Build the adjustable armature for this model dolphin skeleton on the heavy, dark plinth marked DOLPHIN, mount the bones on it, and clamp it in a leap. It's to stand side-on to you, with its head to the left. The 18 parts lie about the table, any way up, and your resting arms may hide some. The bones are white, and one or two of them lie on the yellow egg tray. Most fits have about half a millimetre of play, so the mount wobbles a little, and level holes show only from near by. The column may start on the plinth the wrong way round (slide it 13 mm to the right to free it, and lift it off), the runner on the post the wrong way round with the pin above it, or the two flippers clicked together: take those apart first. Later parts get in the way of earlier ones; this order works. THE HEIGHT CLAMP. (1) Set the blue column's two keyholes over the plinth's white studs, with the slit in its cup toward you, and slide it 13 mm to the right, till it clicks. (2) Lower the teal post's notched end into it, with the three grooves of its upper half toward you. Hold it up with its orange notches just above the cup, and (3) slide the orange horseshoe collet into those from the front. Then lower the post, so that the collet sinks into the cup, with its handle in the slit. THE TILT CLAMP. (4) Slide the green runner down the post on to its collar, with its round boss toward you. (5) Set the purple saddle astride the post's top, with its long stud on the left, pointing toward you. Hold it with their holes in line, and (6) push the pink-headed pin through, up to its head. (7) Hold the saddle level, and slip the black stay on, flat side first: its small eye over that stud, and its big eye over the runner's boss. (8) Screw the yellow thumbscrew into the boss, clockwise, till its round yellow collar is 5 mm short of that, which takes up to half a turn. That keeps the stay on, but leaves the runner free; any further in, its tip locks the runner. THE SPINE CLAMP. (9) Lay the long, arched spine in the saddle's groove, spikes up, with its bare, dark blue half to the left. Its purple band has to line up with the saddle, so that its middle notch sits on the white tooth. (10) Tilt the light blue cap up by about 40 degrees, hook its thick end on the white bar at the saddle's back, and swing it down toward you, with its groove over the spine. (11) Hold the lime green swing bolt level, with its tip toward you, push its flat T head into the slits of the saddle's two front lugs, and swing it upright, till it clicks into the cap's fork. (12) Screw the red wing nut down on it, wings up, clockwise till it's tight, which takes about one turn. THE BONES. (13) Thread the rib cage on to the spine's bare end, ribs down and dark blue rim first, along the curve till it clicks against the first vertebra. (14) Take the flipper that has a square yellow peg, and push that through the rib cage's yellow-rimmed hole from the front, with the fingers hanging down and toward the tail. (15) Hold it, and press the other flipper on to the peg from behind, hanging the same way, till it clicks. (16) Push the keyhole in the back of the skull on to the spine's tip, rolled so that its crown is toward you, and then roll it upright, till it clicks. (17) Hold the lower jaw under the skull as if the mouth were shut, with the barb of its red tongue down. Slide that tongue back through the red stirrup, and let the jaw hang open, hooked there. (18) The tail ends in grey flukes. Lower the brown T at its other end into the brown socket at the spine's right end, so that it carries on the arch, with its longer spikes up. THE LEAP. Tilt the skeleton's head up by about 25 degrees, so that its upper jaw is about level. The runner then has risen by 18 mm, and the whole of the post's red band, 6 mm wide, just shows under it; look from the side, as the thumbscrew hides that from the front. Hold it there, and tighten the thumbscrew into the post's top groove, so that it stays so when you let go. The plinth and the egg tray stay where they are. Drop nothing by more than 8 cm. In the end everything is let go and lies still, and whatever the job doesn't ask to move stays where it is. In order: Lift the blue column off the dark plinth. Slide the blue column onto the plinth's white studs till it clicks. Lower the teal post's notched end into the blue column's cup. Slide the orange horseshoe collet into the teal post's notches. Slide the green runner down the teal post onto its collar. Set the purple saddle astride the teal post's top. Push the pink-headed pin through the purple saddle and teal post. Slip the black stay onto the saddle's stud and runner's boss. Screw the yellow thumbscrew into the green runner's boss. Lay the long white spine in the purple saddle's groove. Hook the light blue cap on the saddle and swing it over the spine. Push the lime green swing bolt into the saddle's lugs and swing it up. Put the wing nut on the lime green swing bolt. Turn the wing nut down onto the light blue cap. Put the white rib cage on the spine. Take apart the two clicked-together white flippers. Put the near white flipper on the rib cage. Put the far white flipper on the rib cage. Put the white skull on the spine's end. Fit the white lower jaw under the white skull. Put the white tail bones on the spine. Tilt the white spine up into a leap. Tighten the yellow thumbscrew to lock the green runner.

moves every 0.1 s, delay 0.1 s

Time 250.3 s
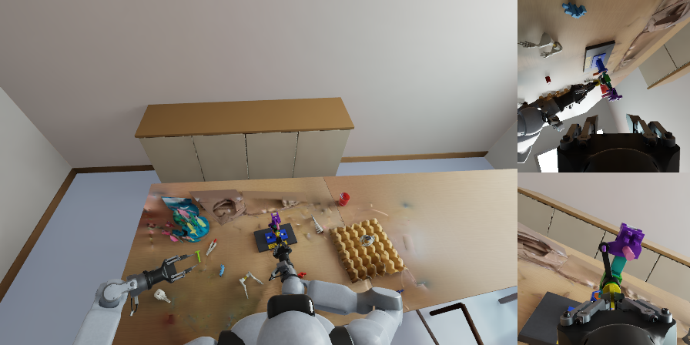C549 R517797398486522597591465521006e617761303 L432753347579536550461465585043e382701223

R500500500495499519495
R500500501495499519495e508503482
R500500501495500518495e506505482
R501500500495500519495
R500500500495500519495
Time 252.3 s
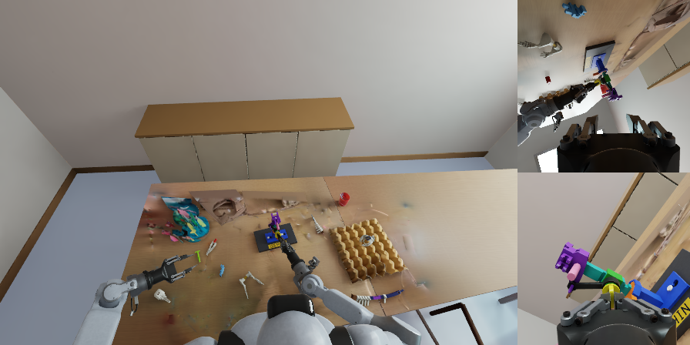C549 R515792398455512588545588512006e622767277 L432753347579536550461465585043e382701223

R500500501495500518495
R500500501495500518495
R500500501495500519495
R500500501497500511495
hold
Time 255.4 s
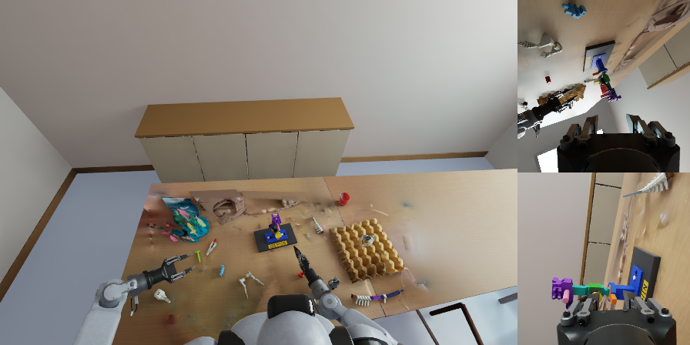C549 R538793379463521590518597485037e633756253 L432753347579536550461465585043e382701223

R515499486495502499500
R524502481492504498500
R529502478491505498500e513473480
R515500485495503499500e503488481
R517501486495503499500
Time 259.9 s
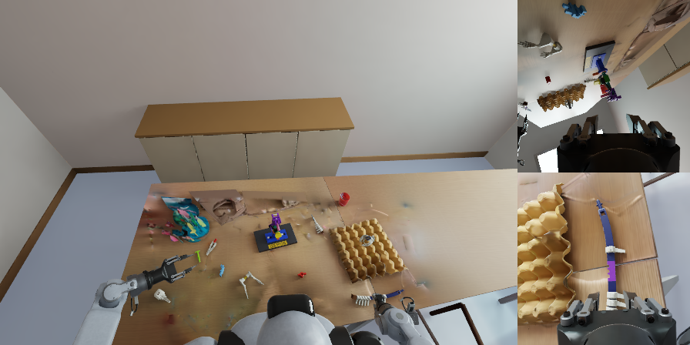C549 R622810327515588545502545411037e632707209 L432753347579536550461465585043e382701223

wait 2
R500509504
R501515507499499500500
R501512505
R502510505
R502510506
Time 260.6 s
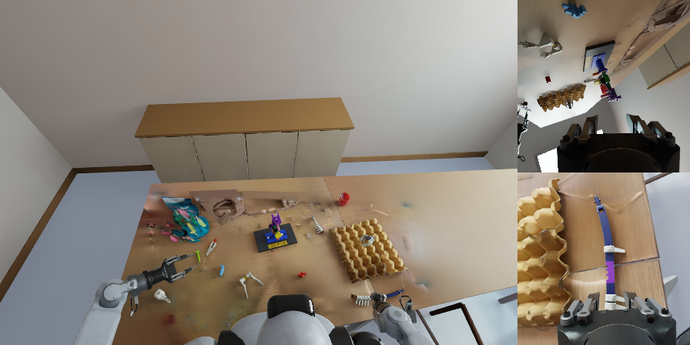C549 R623814329515589544503544410037e635709212 L432753347579536550461465585043e382701223

R501510505
R500506503
R500505502
R500505503e500507502
R500506503e501508502
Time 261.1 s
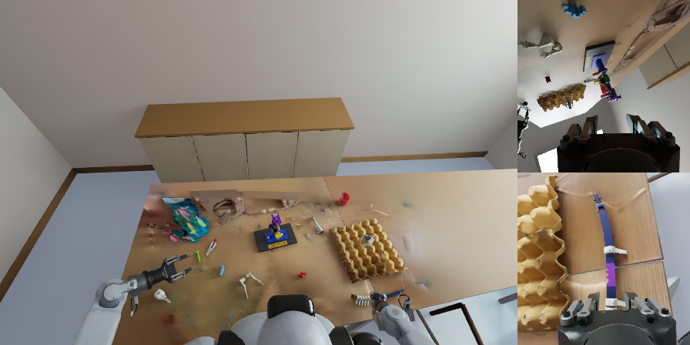C549 R624818331515589544503544410037e637710216 L432753347579536550461465585043e382701223

R500506502
R500506502
R500504503
R500502502500500500463
R500501501500500500463
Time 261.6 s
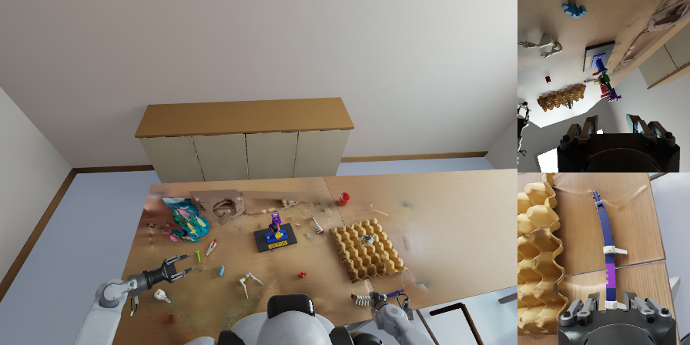C549 R624820332515589544503544410026e638712217 L432753347579536550461465585043e382701223

R499500501500500500474
R499500500500500500486
R499500500500500500486
R499500500500500500486
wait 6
R500488500
R500476500
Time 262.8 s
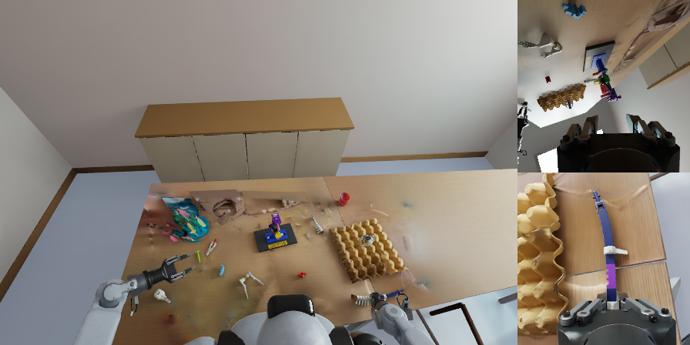C549 R624820332515589544503544410014e638712217 L432753347579536550461465585043e382701223

R498472504503498498490
R495475506505497497490
R489482509508494494490
R485486513512491491490
R481492511512490490490
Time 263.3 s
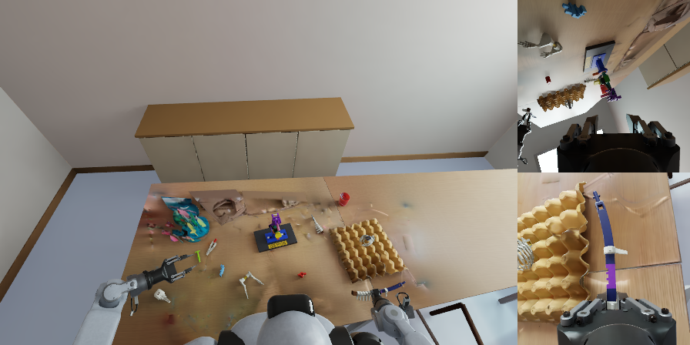C549 R621808335518583553513552415014e635710213 L432753347579536550461465585043e382701223

R481493510512491490490
R479493511512490491490e500505501
R479494511512489491490e499509500
R481492513512490490490
R482493513511490489490
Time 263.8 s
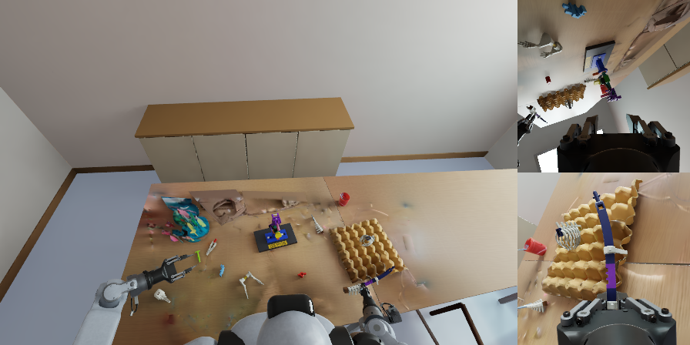C549 R611803342521564574538565434014e635711213 L432753347579536550461465585043e382701223

R480492514511490488490e496522500
R480493514511490488490e490528492
R481493514510491489490
R481492516510490488490
R480492516509490487490e487528493
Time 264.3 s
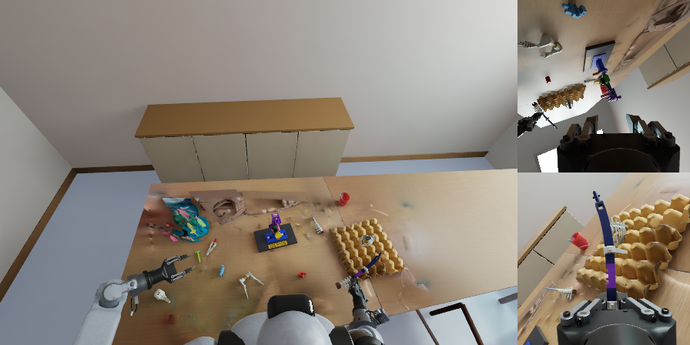C549 R600797349517542589564564457014e634721215 L432753347579536550461465585043e382701223

R480492516509490486490e479532486
R482491516509492487490
R480490517509491486490
R480491517508491485490e488526501
R480491518508491485490e485527499
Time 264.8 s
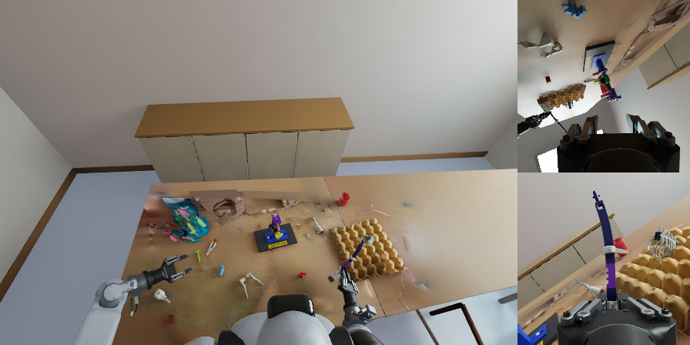C549 R587792358507522597587547483014e630734216 L432753347579536550461465585043e382701223

R480490518508493485490
R479489519508493485490
R478490518508493485490
R479490518508493484490
R479490519508493484490
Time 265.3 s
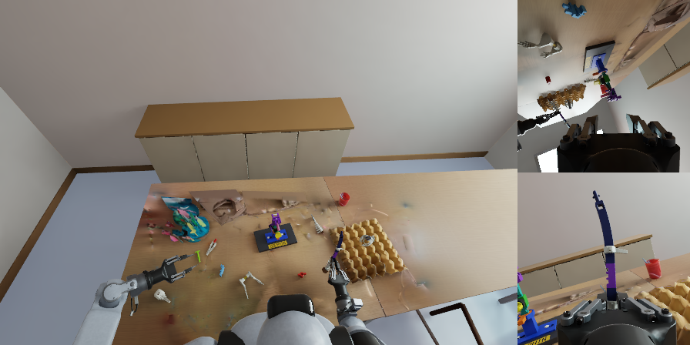C549 R577788366498508600597524500014e626745219 L432753347579536550461465585043e382701223

R479489519508494484490e493521513
R479489519508495483490e491522512
R479489519508495483490
R479489519508495484490
R479489519508495484490
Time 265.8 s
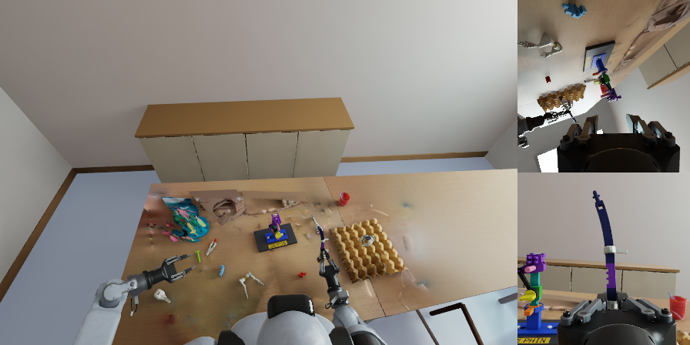C549 R565782375486496599599492513014e624754227 L432753347579536550461465585043e382701223

R479489519508495483490
R479489519508495483490
R479489519508496483490
R478489519508496483490e496514521
R478488519508495483490
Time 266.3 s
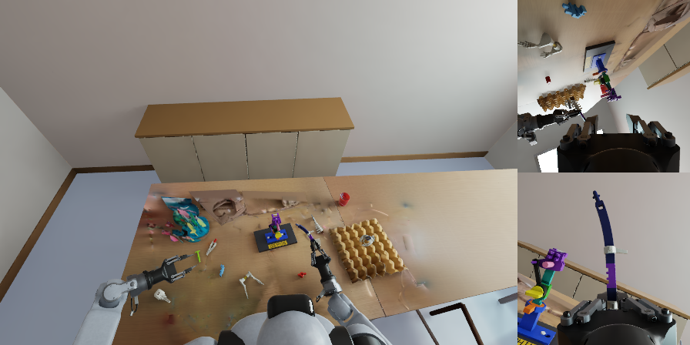C549 R555777385475489596589459519014e624761238 L432753347579536550461465585043e382701223

R479488519508496483490
R479489519508496482490
R478489518507496483490
R480489519507496483490
R479488518507497482490
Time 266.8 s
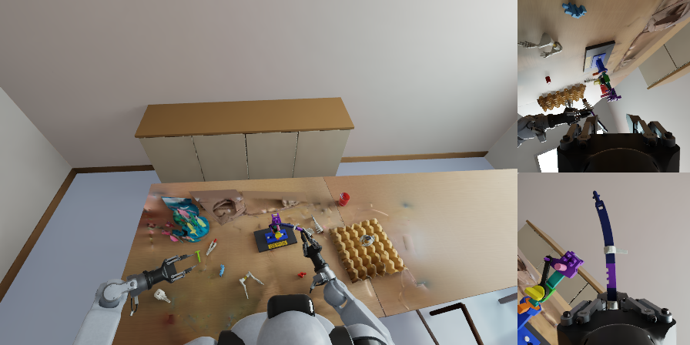C549 R544772394463486592570431518014e624765250 L432753347579536550461465585043e382701223

R480488519507498481490e498506525
R478487518507497482490
R479487518506498483490
R479488518506499482490
R479487517506499481490
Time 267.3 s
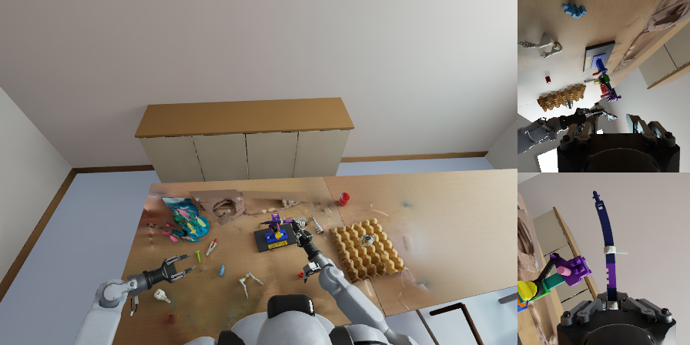C549 R533767404454491588538408511014e624767265 L432753347579536550461465585043e382701223

R479486517506500482490
R487490511504500490490
R487491509503500491490
R487494510502501488490
R487489511503500490490
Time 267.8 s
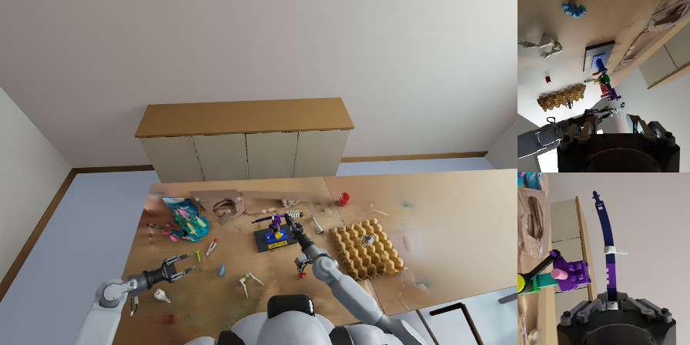C549 R527764410453497588516401506014e623767275 L432753347579536550461465585043e382701223

R492492506502500495490
R496501504502500497490
R497507503501500497490
R498508504501501497490
R498505503
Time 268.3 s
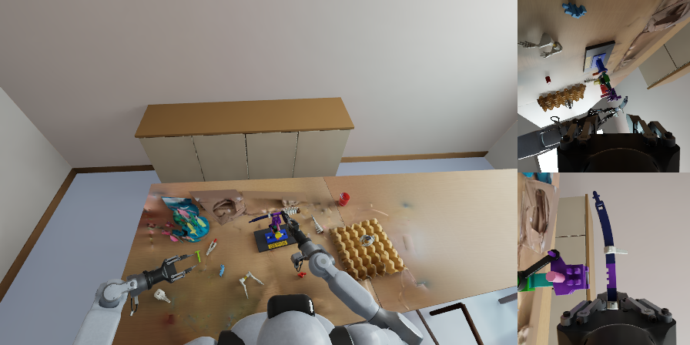C549 R524763413453499588506400502014e622766281 L432753347579536550461465585043e382701223

R498505502500500498490
R499504503
R499504503501500498490
R498506503
R499503502
